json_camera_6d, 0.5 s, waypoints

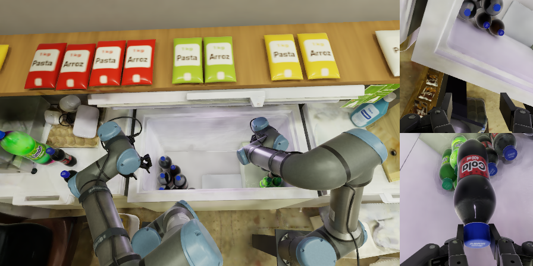R 408 161 1249, 41 67 62, 72 -66 23, 30. L -257 183 1005, 17 62 77, 89 -43 15, 56. Camera 1634, -3 -39 -92
{"right": {"position": [0.408, 0.161, 1.249], "rotation": [-0.565, -0.348, 0.748, 0.716, -0.658, 0.234], "gripper": 0.030}, "left": {"position": [-0.257, 0.183, 1.005], "rotation": [-0.423, -0.656, 0.625, 0.890, -0.432, 0.148], "gripper": 0.056}}

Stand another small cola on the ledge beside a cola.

{"right": {"position": [0.402, 0.190, 1.381], "rotation": [-0.524, -0.324, 0.787, 0.742, -0.628, 0.235], "gripper": 0.020}, "left": {"position": [-0.435, 0.152, 0.931], "rotation": [-0.374, -0.657, 0.654, 0.912, -0.387, 0.133], "gripper": 0.056}}
